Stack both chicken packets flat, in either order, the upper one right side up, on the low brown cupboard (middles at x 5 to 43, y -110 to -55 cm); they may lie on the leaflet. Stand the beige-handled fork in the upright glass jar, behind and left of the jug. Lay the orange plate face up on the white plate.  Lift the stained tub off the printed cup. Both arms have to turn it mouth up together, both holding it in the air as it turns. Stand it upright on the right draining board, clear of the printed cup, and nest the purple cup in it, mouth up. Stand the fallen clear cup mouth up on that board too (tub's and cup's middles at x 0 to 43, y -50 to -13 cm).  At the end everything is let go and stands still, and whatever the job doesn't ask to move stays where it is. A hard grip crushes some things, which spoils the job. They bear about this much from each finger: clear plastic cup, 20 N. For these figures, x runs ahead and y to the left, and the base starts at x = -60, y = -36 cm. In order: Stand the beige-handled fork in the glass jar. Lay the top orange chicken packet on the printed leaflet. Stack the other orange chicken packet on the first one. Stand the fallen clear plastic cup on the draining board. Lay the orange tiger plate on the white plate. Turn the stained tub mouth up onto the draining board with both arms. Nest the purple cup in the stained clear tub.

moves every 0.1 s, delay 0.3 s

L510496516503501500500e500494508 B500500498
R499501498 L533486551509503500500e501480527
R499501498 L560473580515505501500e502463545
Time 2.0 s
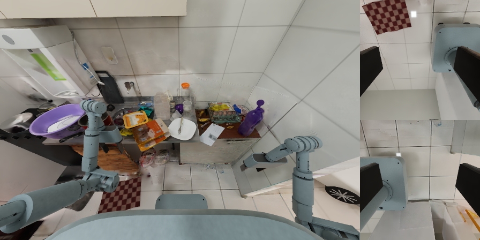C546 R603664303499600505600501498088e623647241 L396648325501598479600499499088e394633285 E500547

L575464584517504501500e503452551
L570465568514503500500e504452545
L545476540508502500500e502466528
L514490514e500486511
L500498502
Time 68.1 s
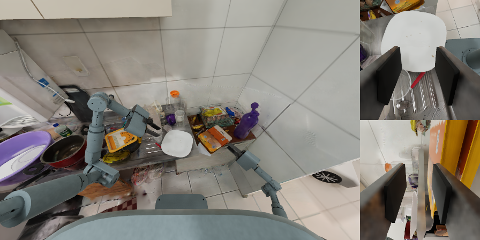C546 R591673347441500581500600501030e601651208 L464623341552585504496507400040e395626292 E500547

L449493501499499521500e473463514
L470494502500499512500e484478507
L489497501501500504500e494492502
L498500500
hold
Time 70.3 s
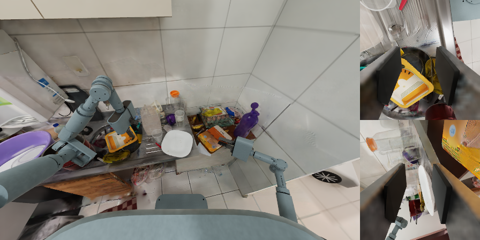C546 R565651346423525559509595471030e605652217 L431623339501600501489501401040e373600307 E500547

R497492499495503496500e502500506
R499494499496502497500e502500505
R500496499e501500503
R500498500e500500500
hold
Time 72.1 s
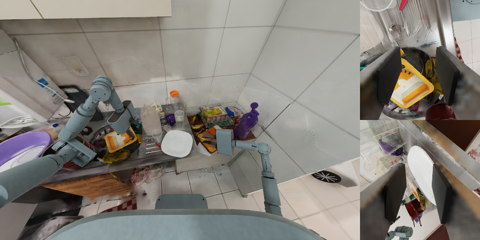C546 R535649347426549545516579441030e598652235 L431623339501600501489501401040e373600307 E500547

R435493498493501491500e474488543
R441491498495503489500e474485542
R447490499498505488500e474482541
R454489501502507488500e476480538
R461488502504508489500e478479535
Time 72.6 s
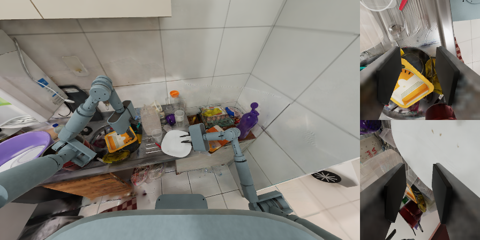C546 R499648346434566535524563426030e584648257 L431623339500600501489501401040e373600307 E500547

R469485505506509490500e480478533
R475484506508509491500e481478529
R480483507509509493500e484480525
R485483507509508495500e486482520
R489486507508506496500e489485516
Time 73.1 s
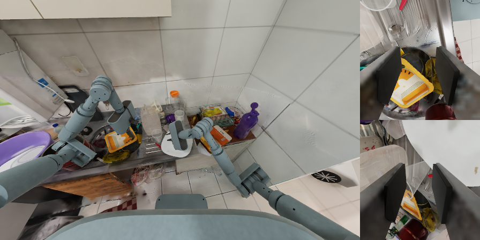C546 R478642347455576547524561424030e572637276 L431623339500600501489501401040e373600307 E500547

R492489505506505498500e492488512
R496493503504503499500e495493507
R499497501e498497502
hold
hold
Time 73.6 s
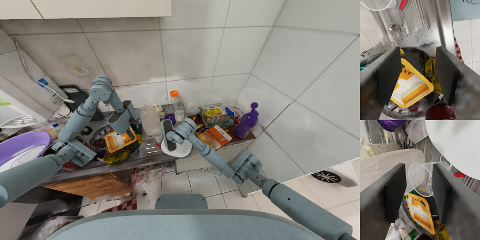C546 R472635351468572562519569430030e566629285 L431623339500600501489501401040e373600307 E500547

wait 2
B501502505
B503505511
B505507516
B506508519
B507509520
B507509520
B507509520
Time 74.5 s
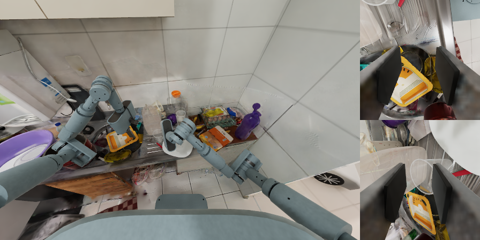C546 R471635351468571563519570431030e565629286 L430623339500600501490501401040e372600306 E500547

B507509520
B507509521
B507509521
B507509521
B507509521
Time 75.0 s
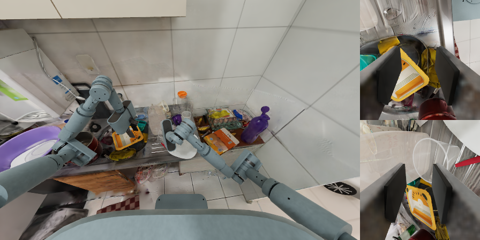C547 R474635350469571563518570431030e568629284 L434623339500600501489501401040e376601307 E500547

B507509521
B507509521
B507509521
B507509520
B507509520
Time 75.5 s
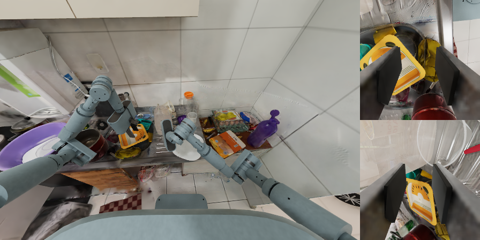C547 R468638352468571563519570431030e563632287 L428626340500600501490501401040e370603307 E500547

B507509521
B507509521
B507509521
B507509521
B507509520
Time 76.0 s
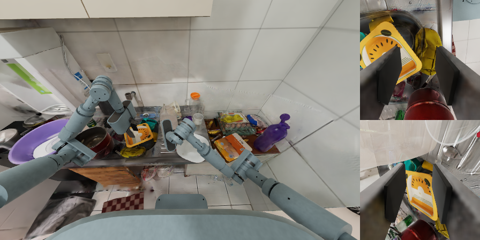C546 R473634344468571563519570431030e567628279 L432622332500600501490501401040e375600300 E500547

B507509520
B507509520
B507509521
B507509521
B507509521
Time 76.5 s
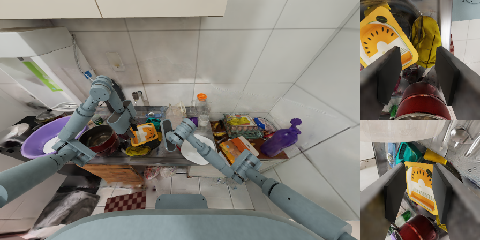C546 R467633346468571563519570431030e562627281 L427620334500600501490501401040e369598301 E500547

B507508521
B507508521
B507508521
B507509521
B507509521
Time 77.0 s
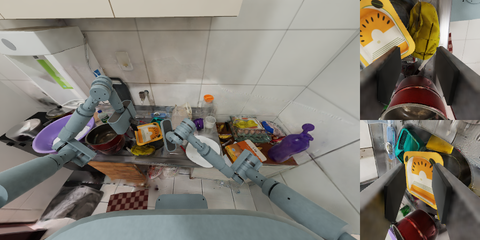C546 R471631354468571563519570431030e566625289 L431619342500600501490501401040e373597309 E500547

B507509520
B507509520
B506507515
B504504510
B502502505
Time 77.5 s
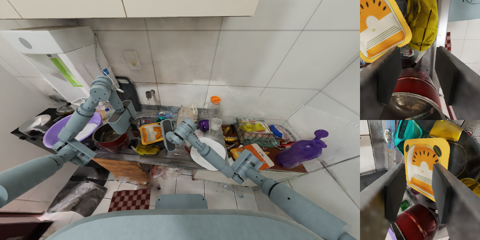C546 R469634353469571563519570431030e564628287 L429622342500600501489501401040e371600309 E500547

hold
hold
hold
R499506501499500499506
R498512502499500499506
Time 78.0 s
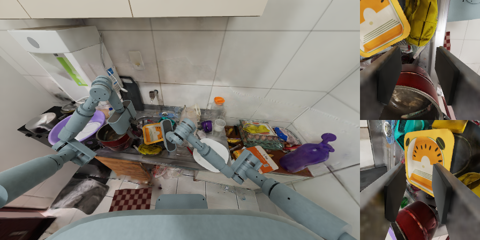C546 R473633354469571563519570431030e567628288 L433621342500600501489501401040e375599310 E500547

R497513502
R498514501e497508488
R498514501e496508487
R497515500
R499511501499501499500
R499511501
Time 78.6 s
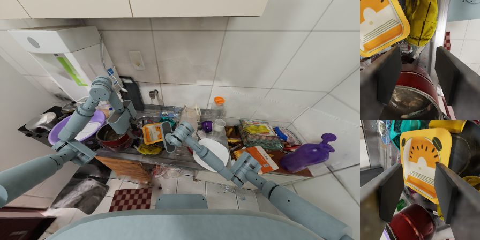C546 R472639355470572563519569430036e567629285 L433621342500600501489501401040e375599310 E500547

R497512501
R497514501
R497514502499500499500
R497514502
R497513501
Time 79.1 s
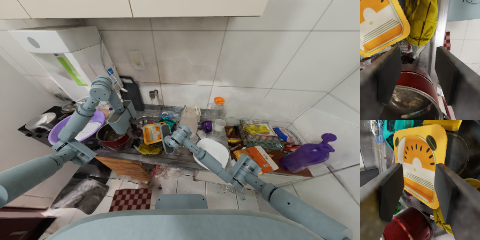C546 R471645355470572562519568430036e566631283 L433621342500600501489501401040e375599310 E500547

R498513501
R498514502499501499500
R498514502
R497513501
R498514501
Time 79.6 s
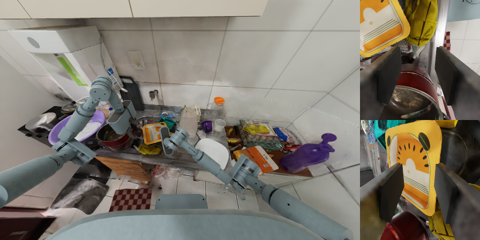C546 R469653357471573562520567429036e566632281 L433621342500600501489501401040e375599310 E500547

R498513502
R498512503499500499500
R498512504
R497513504
R498510503
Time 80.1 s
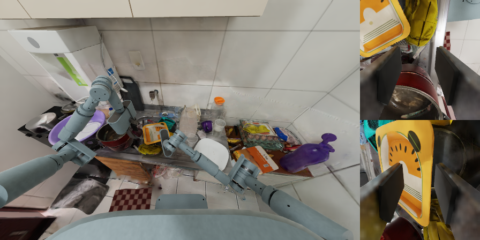C546 R468660358472574561520567428036e566633280 L433621342500600501489501401040e375599310 E500547

R497509506
R496509509
R498506506
R498506506
R496509508
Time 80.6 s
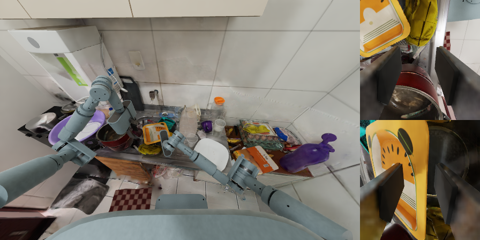C546 R466666361473574561521566428036e565632280 L433621342500600501489501401040e375599310 E500547

R498508506
R498508505
R496510507
R497508505
R499501504500501500491
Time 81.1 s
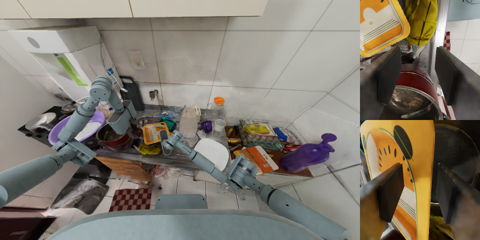C546 R465670364473574561521566428036e564631281 L433621342500600501489501401040e375599310 E500547

R499496505500501500491
R500492504505500502495
R502491503511501504500
R503493500511501503492
R501493499508501502493
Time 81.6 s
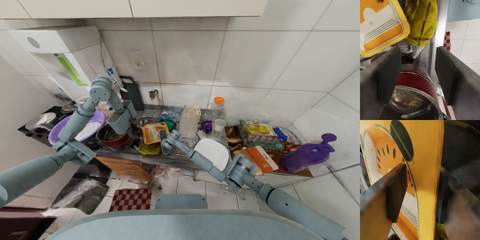C546 R463670367472573563520568429027e563631281 L433621342500600501489501401040e375599310 E500547

R500492501506501502492
R500492501505500502493e502506491
R499490503506500503484e502507490
R499489504508501503485
R499489504508501503486
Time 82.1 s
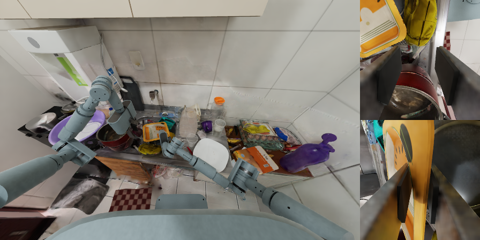C546 R463665368470560574515580441016e567635278 L433621342500600501489501401040e375599310 E500547

R499489502504500502486
R501488502500500500486
R500488502
R499486501
R499486500
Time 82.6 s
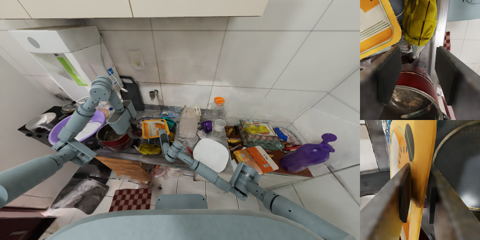C546 R463660369468551580511586450014e568637275 L433621342500600501489501401040e375599310 E500547

R499491499
R498491499
R498487499
R498490500
R499490500
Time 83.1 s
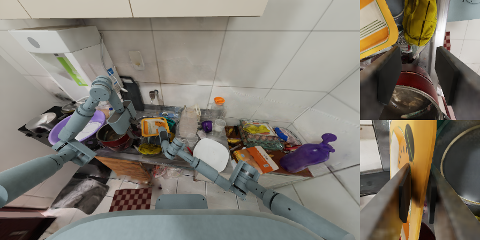C546 R463654370469551580512586449014e567636277 L433621342500600501489501401040e375599310 E500547

R500487500
R500492500
R500492500
R500487500
R499491501
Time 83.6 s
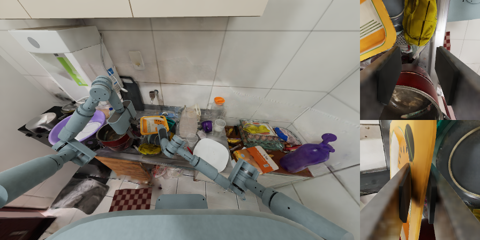C546 R463648370469551580512586449014e566634278 L433621342500600501489501401040e375599310 E500547

R499498500
hold
hold
hold
R502500500e501501499
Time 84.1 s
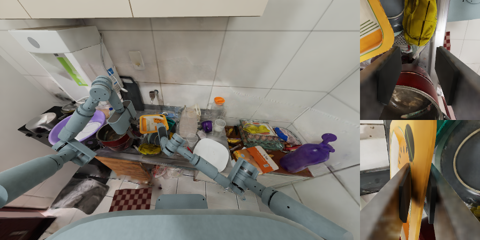C546 R463645370469551580511586450014e566634279 L433621342500600501489501401040e375599310 E500547

R506502497497500500490e503503498
R511505494493499501490e506504496
R516505491490497502490e509506494
R521504488488495502490e511508493
R524501484487494502490e512509491
R527497481487492504490e514509490
R528491479488489505490e517510489
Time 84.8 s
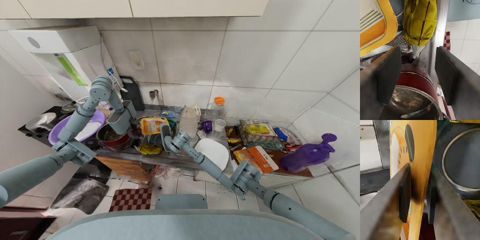C546 R467646367466558574512581442014e568635277 L433621342500600501489501401040e375599310 E500547

R533486477490487506490e518510489
R535478476494485507490e520510487
R539473474497484507490e521510487
R542469473500483508490e521509486
R544467472504483508490e522509485
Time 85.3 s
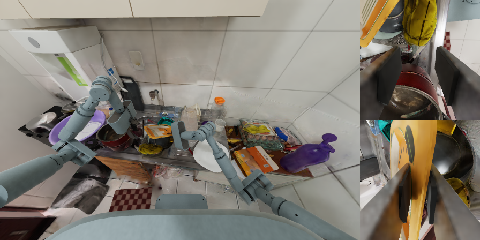C546 R481643355449570550521567428014e576640272 L433621342500600501489501401040e375599310 E500547

R545468471508484507490e522508485
R543469470511485505490e521507486
R541471470512486504490e519505487
R538476471512487503490e518504488
R533481474511489502490e516503490
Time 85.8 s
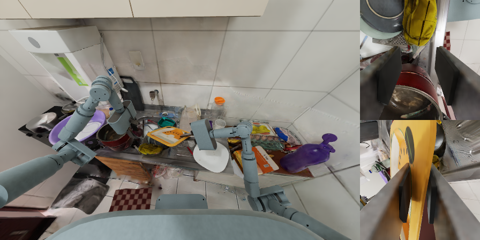C546 R506624337425559530536575444014e588645264 L433621342501600501489501401040e375599310 E500547

R526485479510492501490e513502491
R518490484508494501490e509502493
R510495490504496500490e505501496
R504498497e502500500
hold
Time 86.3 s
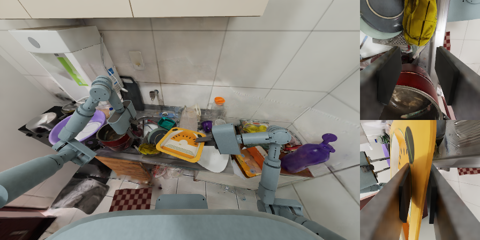C546 R523613322417550524543585470014e597647258 L433621342501600501489501401040e375599310 E500547

hold
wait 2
R503503501e505502495
R513511504502502501490e519504484
R526521508503503501490e537505470
R538530508504503499490e553502461
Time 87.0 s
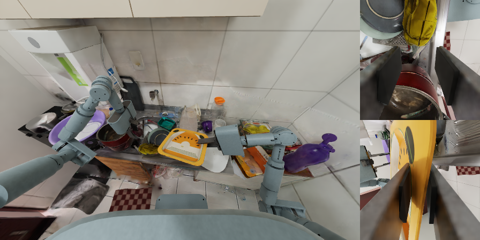C546 R525612321416549523543586473014e600647256 L433621342501600501489501401040e375599310 E500547

R547534508505504498490e563497453
R555536506505505497490e569488446
R561536503505506496490e571479443
R562531502505506495490e567470446
R558526500505505494490e560465454
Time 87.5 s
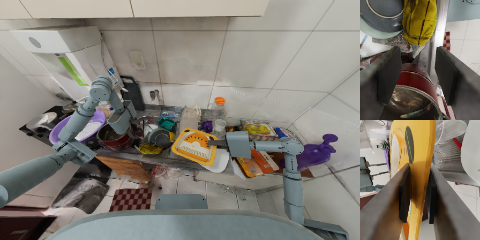C546 R543624326418546533541589479014e623647239 L433621342501600501489501401040e375599310 E500547

R550520500505504493490e550465463
R538514499503503494490e536470475
R523508499501502497490e521481485
R509504499e508492494
R502501499
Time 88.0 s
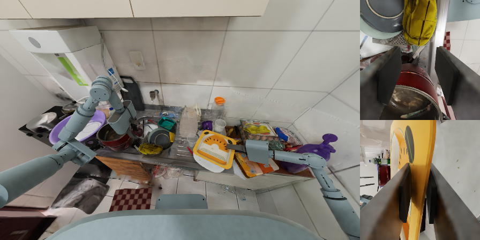C546 R572636328426549546548587485014e653632215 L433621342501600501489501401040e375599310 E500547

hold
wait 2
R498506501
R496511502
R496513502
R496513502
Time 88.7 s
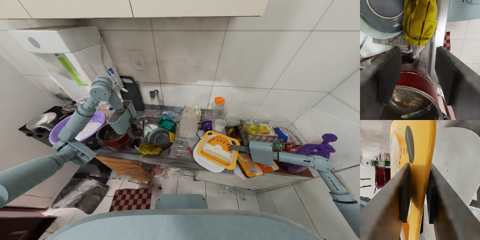C546 R576638327427550547549586485014e658628212 L433621342501600501489501401040e375599310 E500547

R496513502
R496513501
R496510501
R496510501
R496512501
